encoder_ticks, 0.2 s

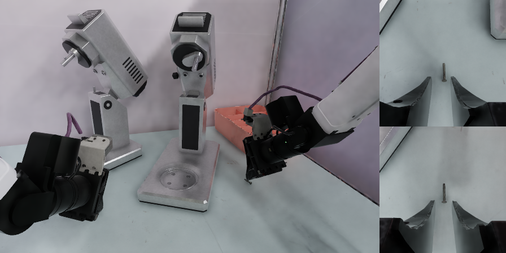R joints 6 92 35 15 -3 -3, 368 -262 37, 73 13 -67, 17 -99 0, 22. L joints -30 95 27 37 -9 4, 345 137 39, 80 -30 -52, -42 -90 -12, 22. Camera -114 55 399, 89 -25 -38, -27 -96 2
2119,3093,2443,2218,2010,2019,22,1704,3131,2355,2468,1950,2094,22

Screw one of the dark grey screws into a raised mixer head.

2116,3121,2430,2257,2005,2013,22,1700,3170,2347,2508,1943,2086,22
